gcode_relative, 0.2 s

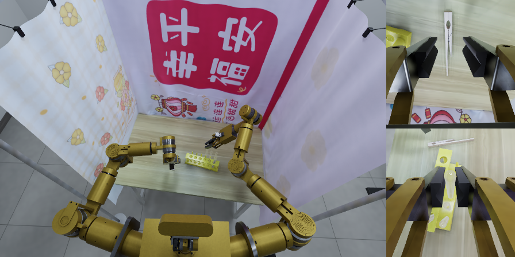R 521 -107 224, 1 59 -81, 100 -3 -1, 13. L 452 116 104, 33 5 -94, -14 99 0, 33. Camera -109 -7 1358, 55 0 -83, 3 -100 2

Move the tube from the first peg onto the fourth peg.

T1 G91 G1 X0.5 Y-0.6 Z-3.3 A0.0 B0.0 C0.0 S0.0
T2 G91 G1 X0.0 Y0.0 Z0.0 A0.0 B0.0 C0.0 S35.2
